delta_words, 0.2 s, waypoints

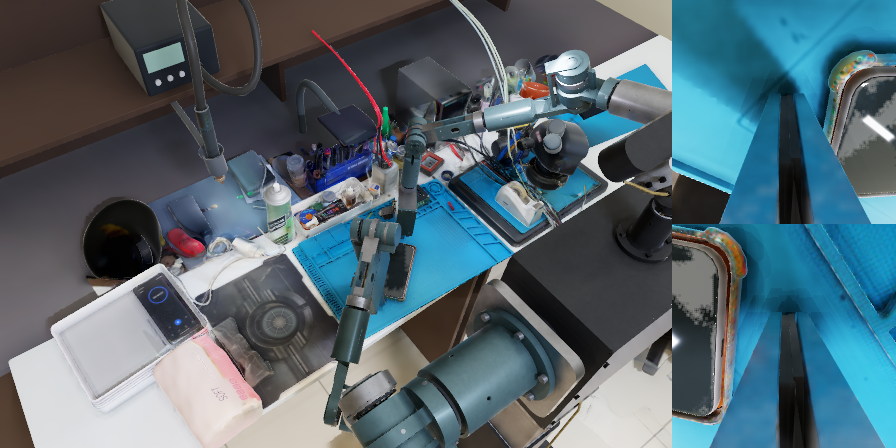R 170 1126 873, -3 99 -11, 9 11 99, 0. L 106 1126 674, 21 98 1, 25 -7 97, 0. Camera 1146, 0 78 63, 100 0 0

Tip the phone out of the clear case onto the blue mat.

R down 2 tipaway 0 L left 1 down 2 tipaway 0
